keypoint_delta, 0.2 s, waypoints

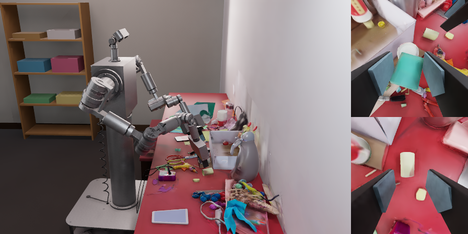R 153 820 1521, 29 95 12, 32 2 -95, 46. L 146 771 1711, 43 77 -48, -74 -1 -67, 43. Camera 906, 0 34 94, 100 0 0

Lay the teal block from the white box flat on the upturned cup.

R498502502501499505503499496 L500500500504500504496500496
